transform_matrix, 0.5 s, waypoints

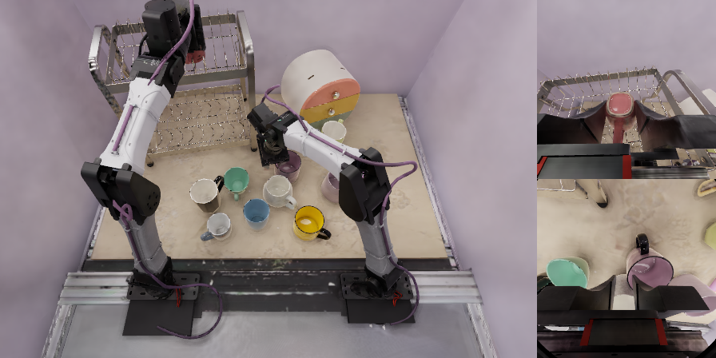R 373 -10 91, 37 6 -93, 22 -98 2, 33. L 578 219 417, 99 3 -12, 3 -100 -2, 53. Camera -114 10 858, 49 -1 -87, 0 -100 1
right matrix: 0.904 0.216 0.369 0.373 0.208 -0.976 0.061 -0.010 0.374 0.022 -0.927 0.091; gripper: 0.033
left matrix: 0.118 0.032 0.992 0.578 -0.015 -0.999 0.034 0.219 0.993 -0.019 -0.118 0.417; gripper: 0.053

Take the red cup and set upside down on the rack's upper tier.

right matrix: 0.908 0.208 0.364 0.373 0.204 -0.978 0.052 -0.016 0.367 0.027 -0.930 0.080; gripper: 0.000
left matrix: 0.127 0.023 0.992 0.571 -0.021 -0.999 0.026 0.222 0.992 -0.024 -0.126 0.417; gripper: 0.069
